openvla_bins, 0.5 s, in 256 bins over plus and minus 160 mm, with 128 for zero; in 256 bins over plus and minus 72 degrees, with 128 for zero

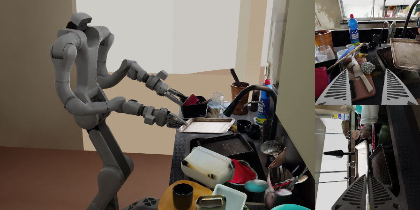R 144 106 1824, 89 29 -35, -14 91 40, 6. L 148 -27 2020, 85 52 -6, -27 34 -90, 101. Base. Camera 837, 0 -94 -34

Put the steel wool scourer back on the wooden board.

128 128 128 128 128 128 0 127 128 125 127 129 128 218 128 128 128
